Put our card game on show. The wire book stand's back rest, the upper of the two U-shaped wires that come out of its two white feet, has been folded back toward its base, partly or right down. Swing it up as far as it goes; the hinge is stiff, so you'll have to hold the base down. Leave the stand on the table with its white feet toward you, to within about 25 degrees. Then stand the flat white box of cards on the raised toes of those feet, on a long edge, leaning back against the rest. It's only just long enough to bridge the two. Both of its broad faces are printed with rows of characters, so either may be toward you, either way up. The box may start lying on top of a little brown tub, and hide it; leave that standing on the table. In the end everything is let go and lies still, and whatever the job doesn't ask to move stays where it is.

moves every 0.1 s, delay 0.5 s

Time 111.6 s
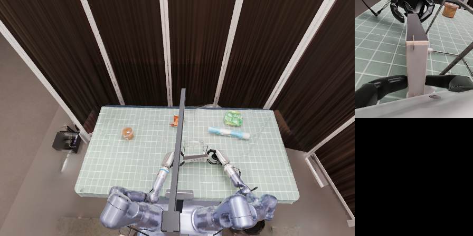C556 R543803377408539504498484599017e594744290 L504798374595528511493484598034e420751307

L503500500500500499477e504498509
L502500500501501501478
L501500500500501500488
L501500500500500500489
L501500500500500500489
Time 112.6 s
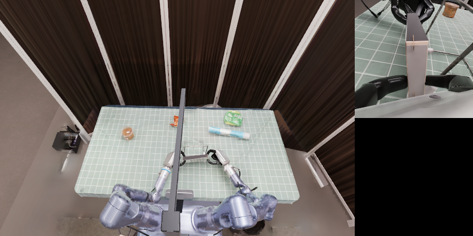C556 R542803377408539504497484599017e594744290 L506799375596528511494484598016e423750310

R501499499500499504490 L503495498500499504490
R503499499500498508490 L506490497500499507490
R503498498502500508490 L507487497501500507490
R502498497503501508490 L505487499501502507490
R501498497503502507490 L504489499501502505490e497491514
R499497497503502505490 L501491499502502504490e498491515
R493497498502501504490 L495495500502502503490
R490497499 L491497501
R491496500502501501490 L491498501
R492496499 L492499500
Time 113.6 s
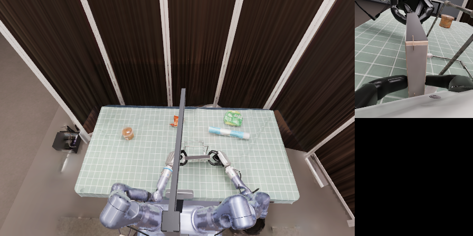C556 R544804376404527505500482598017e589747293 L509795373591540511497481598016e421749311

R492497499 L492499500501500500490
R492496500 L492499501e497495506
R494497501 L494500501e500496507
R498499501 L498501502
R499499501 L499502501
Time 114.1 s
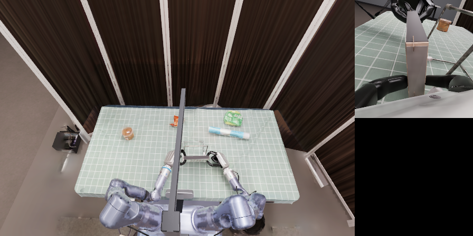C556 R542804375403524508503480598017e585750292 L507793373590543509500479598016e419746315

R499500501 L499502501
R499499500 L499502501
R499499500
hold
R499498500
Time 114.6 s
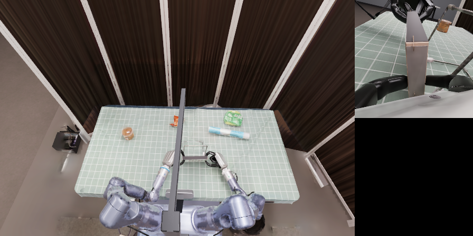C556 R539804375403524508503480598017e584751292 L504794373590542509500479598016e419745317

hold
hold
hold
R499499500501500500515
R499499500501500500515
R499499500500500500510
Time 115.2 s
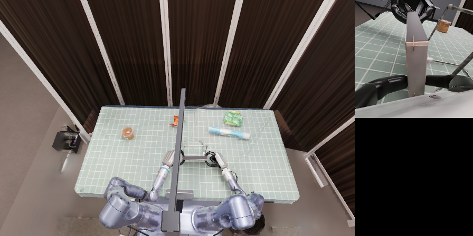C556 R539805375403523508503480598017e583751292 L504794373590542510500478598016e419745317

hold
hold
hold
hold
hold
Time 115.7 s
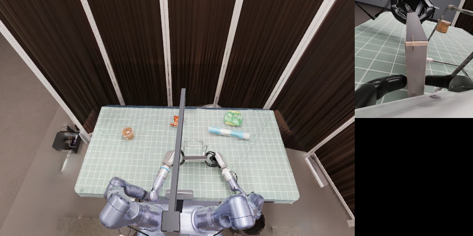C556 R539804375403523508504479598020e583751292 L504794373590542510500478598016e419745317

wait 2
R502500500500500500510
R504499500500500500510
R509498501500500500511
R515497502500500500509
R526493503500501500508 L499499502496501498490
R532488504501501500506 L498497505493501496490
R535484504 L497497508491501496490
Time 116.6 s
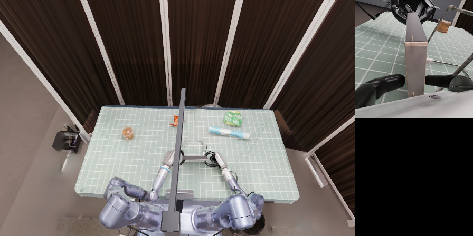C556 R539804375403523508503479598025e584751292 L504794373590542510500478598016e419745317

R531483503 L497498509491500497490e493484516
R526484503 L498498508492500498490e496485516
R516491502 L499498505496501499490
R513492502 L499498504497501500490
R513490502 L499499504497500501490
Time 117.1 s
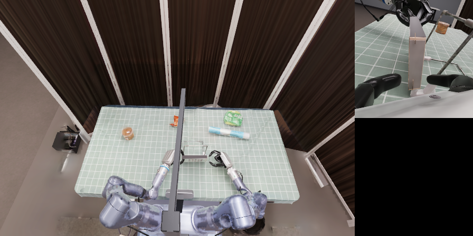C556 R549801375403522507503479598034e587748292 L504794375591540506500486599016e417743318

R514490503 L499499504497500501490
R512492503 L499499503497500500490
R511493503 L499499503
R511493503 L499499503498500500490
R510493503 L499499503
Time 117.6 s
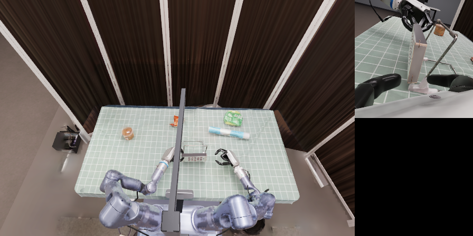C556 R557795375403523507502479598034e594744291 L503794377592539501500497600016e415738323

R510493503 L499499503498500501490
R509495503 L499499502e501494507
R507497504 L499500502499500502490
R506497504 L499501502499500503490
R505497503
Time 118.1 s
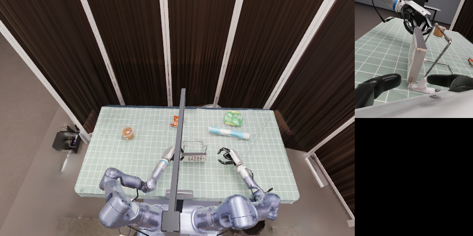C556 R560791374403523507502479598034e597740290 L503794378592539499500502600016e414735325

R505498503
R505498503
R505498503
R503498502
R503499502
